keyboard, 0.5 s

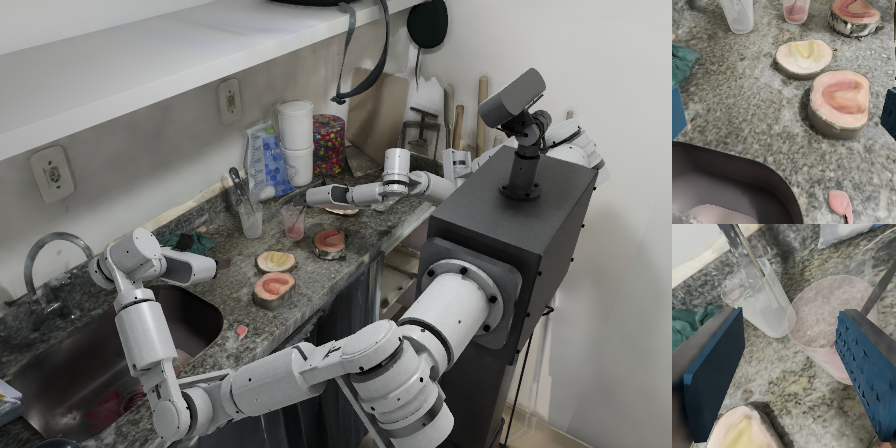R -88 802 1272, -73 45 52, 69 47 56, 42. L -289 744 953, 29 53 79, 93 1 -35, 94. Camera 948, 0 56 83, 100 0 0

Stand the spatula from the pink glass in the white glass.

R> d39 r3 w27 i2 e7 j3
